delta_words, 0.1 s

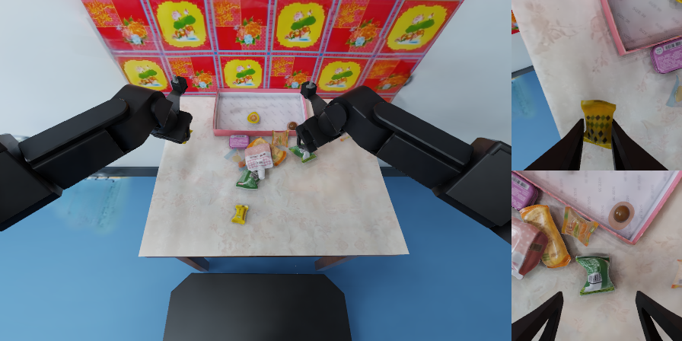R 152 462 360, -19 94 30, 84 0 54, 74. L -181 465 367, 11 94 32, 95 -1 -31, 26. Base. Camera 557, 1 87 49, 100 -2 0

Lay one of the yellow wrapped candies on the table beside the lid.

R right 1 near 1 tipaway 0 open 1 L left 12 up 1 ccw 1 tipleft 1 close 6 B500500500
